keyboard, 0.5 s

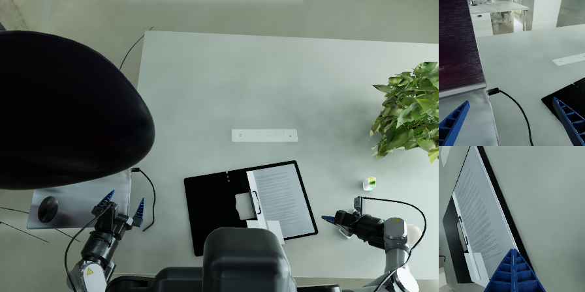R 434 1312 334, -60 69 41, 66 71 -23, 0. L -290 1109 349, 25 25 94, 97 2 -26, 101. Camera 1364, 2 90 44, 100 -2 0

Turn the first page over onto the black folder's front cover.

R> a7 f11 s2
